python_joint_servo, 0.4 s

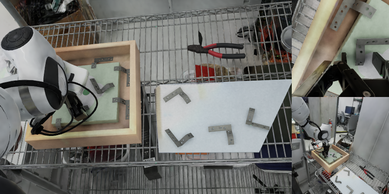R joints 10 47 3 -94 -6 140 73, 664 142 63, -1 -2 -100, 83 56 -1, 50. Camera 295 -207 866, 44 17 -88, 6 -98 -16
arm.servo_j([0.168, 0.813, 0.053, -1.649, -0.110, 2.450, 1.274])
arm.gripper.move(0.050)

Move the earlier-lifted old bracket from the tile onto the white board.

arm.servo_j([0.167, 0.822, 0.052, -1.632, -0.108, 2.444, 1.274])
